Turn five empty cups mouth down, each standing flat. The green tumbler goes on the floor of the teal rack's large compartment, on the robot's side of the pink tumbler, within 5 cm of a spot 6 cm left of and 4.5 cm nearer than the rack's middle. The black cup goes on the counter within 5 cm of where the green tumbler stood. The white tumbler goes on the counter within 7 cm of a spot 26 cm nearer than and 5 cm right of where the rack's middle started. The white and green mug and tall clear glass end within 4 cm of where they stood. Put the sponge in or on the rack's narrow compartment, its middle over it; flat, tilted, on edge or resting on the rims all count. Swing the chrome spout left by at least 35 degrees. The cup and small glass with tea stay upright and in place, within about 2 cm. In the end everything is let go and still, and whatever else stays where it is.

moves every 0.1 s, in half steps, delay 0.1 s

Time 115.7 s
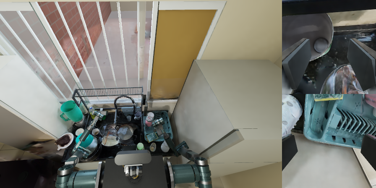C550 R551791373531592523461490591080e582777317 L388804433493585552600508501041e366765317

L499508516
L499512512
L501520514
L501524514
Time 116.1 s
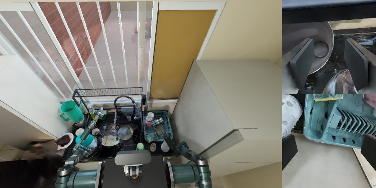C550 R551791373531592523461490591080e582777317 L388806436493585552600508501035e368764319

L501524514
L501524514
L499520512
L500514508
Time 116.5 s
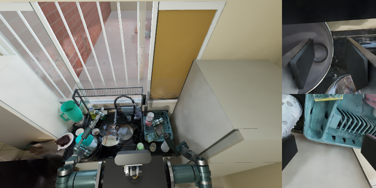C550 R551791373531592523461490591080e582777317 L388812439493585552600508501035e370764320

L500508506
L500504502500500500464
L500500500500500500464
L500500500500500500488
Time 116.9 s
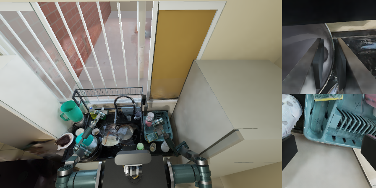C550 R551791373531592523461490591080e582777317 L388813440493585552600508501009e370763320

L500500500500500500494
L500500500500500500494
L502500500500500500494
L502496496
L500490494
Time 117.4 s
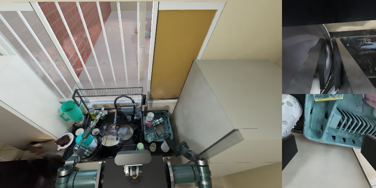C550 R551791373531592523461490591080e582777317 L389813440493585552600508501006e370763321

L501494484492500500494
L501498476484500499494
L501496480484500499494
L501496482484500499494
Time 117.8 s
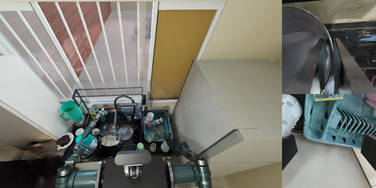C550 R551791373531592523461490591080e582777317 L389813436493589545600507500006e370762322

L501496484486500499494
L503496486488500499494
L503496486490500499494
L500496492
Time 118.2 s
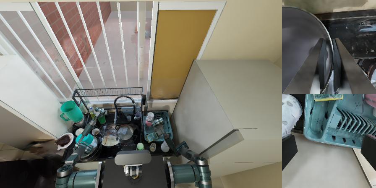C550 R551791373531592523461490591080e582777317 L389812432494594535600507500006e371760324

L504488496508500500494
L510478495520500501494
L508486492516500501494
L509490490514502501494
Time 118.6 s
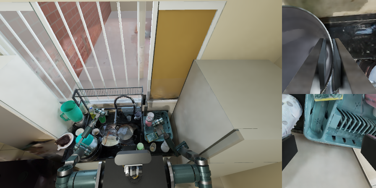C550 R551791373531592523461490591080e582777317 L391809431494591542600507500006e370763321

L510480493522500501494
L506486492516500501494
L502500494
hold
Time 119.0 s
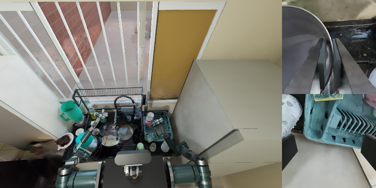C550 R551791373531592523461490591080e582777317 L393806429494585552600507501006e368767315

hold
hold
L502468500e499492510
L506402496e498474530
L508354492e497460542
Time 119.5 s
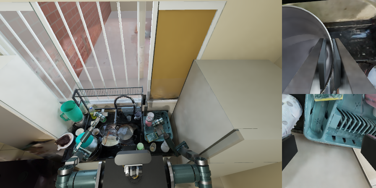C550 R551791373531592523461490591080e582777317 L393801429493586551600507501006e368766316

L508380492e498466536
L504446498e499484516
L500488500
L500500500
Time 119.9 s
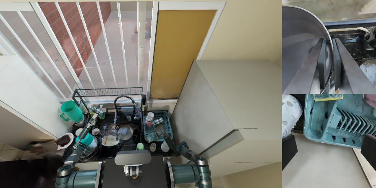C550 R551791373531592523461490591080e582777317 L395782428494585552600507500006e367761322

hold
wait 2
L516472497500500492494e506496506
L551402483504502472494e521486521
L582328463507508454494e536478534
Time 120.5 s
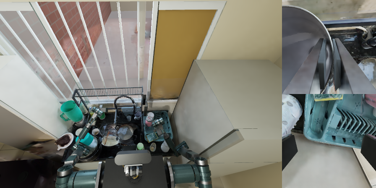C550 R551791373531592523461490591080e582777317 L397777426498586552600502500006e368760323

L590296443511516449494e544470541
L572314432513518457494e540472534
L541380448510512475494e529480524
L515452481505504490494e511492509
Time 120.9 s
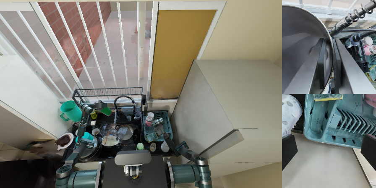C550 R551791373531592523461490591080e582777317 L413739414531577556595470489006e375755329

L502490498
hold
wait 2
L531518492495504488494e517518491
L598558470481510455494e558556467
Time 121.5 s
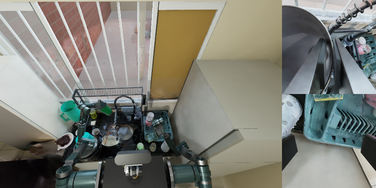C550 R551791373531592523461490591080e582777317 L415736412535576555593466487006e379756329

L658588441463514422494e604590434
L673582422452512405494e628596411
L643554424453504413494e618576407
L583530451467500442494e580546431
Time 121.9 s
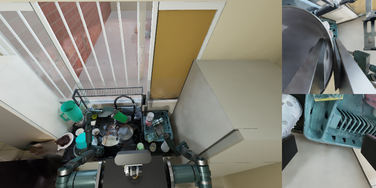C550 R551791373531592523461490591080e582777317 L447751400578554532558419497006e397771317

L529512482487500477494e532516472
L504502496
hold
hold
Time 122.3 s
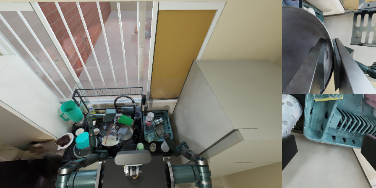C550 R551791373531592523461490591080e582777317 L454753395586542527543410505006e406776310

hold
R496502500500502504500e498502498
R480508499497508516500e492504492
R460516498496516532500e485508485
R442518499495524544500e477512477
R430516498491532554500e470512470
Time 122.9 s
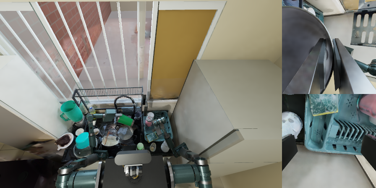C550 R544794373516597519471486595080e579778314 L454753395586542527543410505006e406776310

R422508497486540561500e466512466
R420498501482548565500e464512464
R423484507480552569500e464510462
R437474512476556569500e464510460
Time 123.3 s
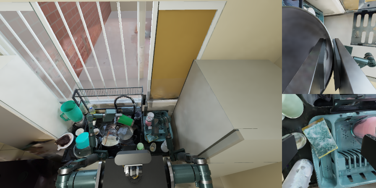C550 R527794374473596511510491599080e572781307 L454753395586542527543410505006e406776310

R453466519472556566500e466508460
R468460524472552562500e470506464
R486462525475548555500e476506466
R499468524477540545500e480504473
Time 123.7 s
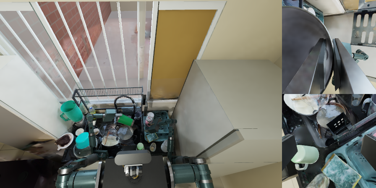C550 R517785378434574514546525585080e566783300 L454753395586542527543410505006e406776310

R505476518482530533500e485502481
R505486512489518519500e491500489
R502496504496506508500e496500498
hold
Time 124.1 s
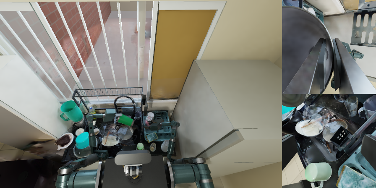C550 R517781382423560520553544572080e563783296 L454753395586542527543410505006e406776310

hold
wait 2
R494500500498500502500e502500498
R476496499493506512500e501504488
R452490497486512525500e500506472
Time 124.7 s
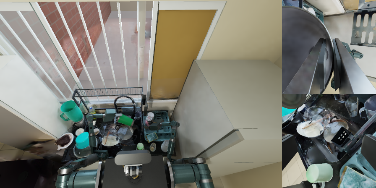C550 R515780382421558520553547570080e563783294 L454753395586542527543410505006e406776310

R434488494478516537500e498508460
R426484492469520546500e497508450
R424478489461522554500e497508442
R428476490450524559500e498506436
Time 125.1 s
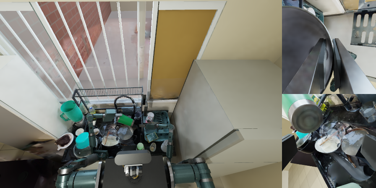C550 R501776381410535524543575551080e562785285 L454753395586542527543410505006e406776310

R438478492440526563500e498504432
R454484495434526564500e498502432
R470496500432524562500e500498434
R482510505430522558500e500496438
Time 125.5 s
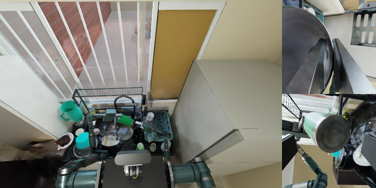C550 R489770382407502536503600503080e562786272 L454753395586542527543410505006e406776310

R490520505435520552500e499494446
R496526502445516543500e499494454
R500526500460512530500e500494466
R500518500477506517500e499496482
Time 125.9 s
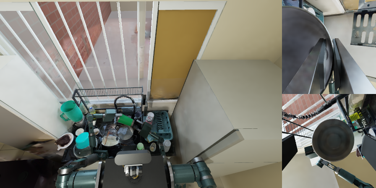C550 R488774383415489552465586462080e562785261 L454753395586542527543410505006e406776310

R500508498492502506500e500498494
R500502500
hold
hold
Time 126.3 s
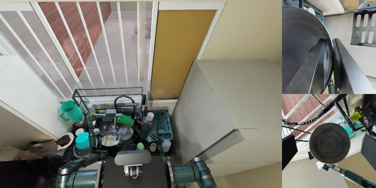C550 R488776383417488554460581457080e562784259 L454753395586542527543410505006e406776309

hold
R492496502 L508502496
R484494503 L517502491
R482494503e533512516 L518504493e465512490
R484494503e547518519 L518506495e446512491
R480494501 L514514493
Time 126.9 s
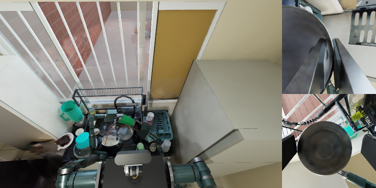C550 R485775384417488555459580457080e564785260 L458753394587541528542409505006e403777308

R480492503 L518510495
R488494503e529510518 L512506497e466504496
R494498502e541512518 L506502496e450504499
R494502498502498500460 L498506498
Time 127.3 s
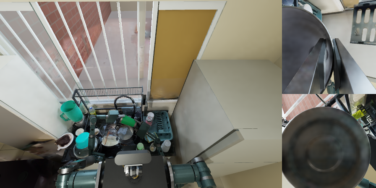C550 R482773385417488555460581457080e569787263 L461754393587542528542409505006e398778307

R498500498500498500460
R500500500500500498460
R500498500500500500460
R500500500500500500460
